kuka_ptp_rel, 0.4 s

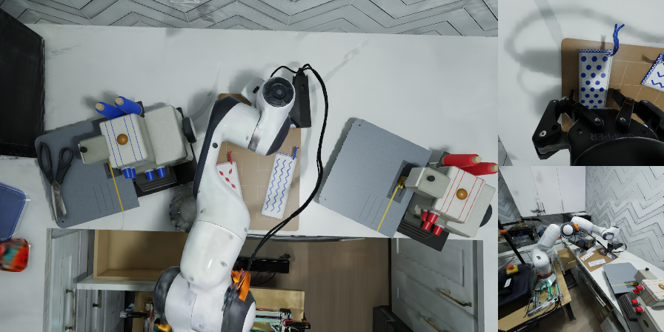R joints 10 42 -27 -76 20 115 -117, 724 -109 11, 0 1 -100, -99 -13 0, 88. Camera 536 -60 1147, 3 0 -100, 7 -100 0

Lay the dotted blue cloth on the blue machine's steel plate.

PTP_REL {A1 -0.02, A2 -0.01, A3 -0.02, A4 0.16, A5 0.02, A6 -0.14, A7 0.01}
GRIP(33.8)
